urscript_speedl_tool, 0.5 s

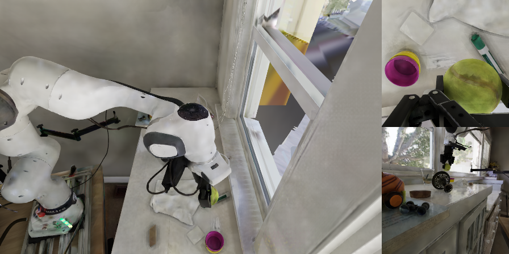R 58 623 367, 15 99 -5, 16 3 99, 62. Camera 753, 0 66 75, 100 0 0

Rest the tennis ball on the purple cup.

speedl(in_tool([-0.011, -0.076, 0.033, -0.01, -0.03, -0.02]), a=5)
rq_move(191)
